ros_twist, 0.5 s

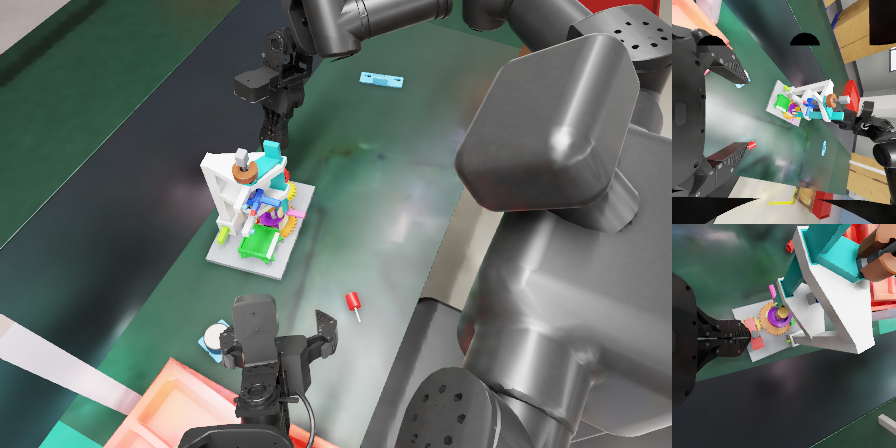R 530 -188 112, 5 33 -94, 99 -13 0, 0. L 297 136 190, 40 -58 -71, -82 -57 0, 108. Camera 101 321 886, 25 -46 -85, -88 -47 0

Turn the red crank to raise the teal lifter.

right_twist: {linear: {x: -0.006, y: 0.060, z: -0.002}, angular: {x: 0.00, y: 0.00, z: 0.00}}
right_gripper: {position: 0.000}
left_twist: {linear: {x: 0.000, y: 0.000, z: 0.000}, angular: {x: 0.00, y: 0.00, z: 0.00}}
left_gripper: {position: 0.108}
